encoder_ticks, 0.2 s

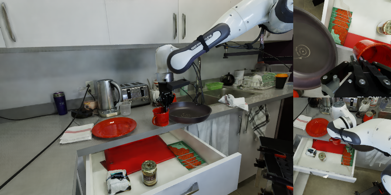R joints -13 24 17 -99 -11 122 31, 656 25 286, 0 -3 -100, 35 94 -3, 8. Camera 355 708 568, 51 -82 -26, -86 -51 -7
1905,2325,2246,920,1927,3436,2396,8

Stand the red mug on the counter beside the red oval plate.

1910,2508,2235,1219,1915,3320,2308,0
